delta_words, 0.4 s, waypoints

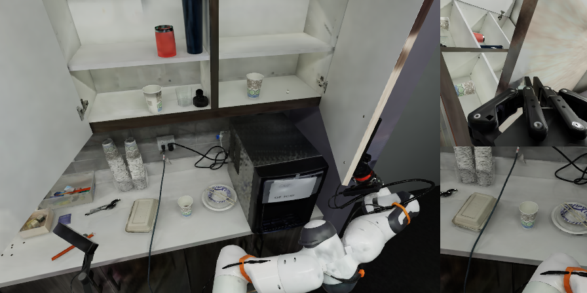R 502 601 779, -65 -71 26, 60 -69 -40, 10. Camera 1235, 0 60 80, 100 0 0

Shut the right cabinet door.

R left 72 down 7 away 16 tipnear 4 ccw 3 tipright 6 open 1
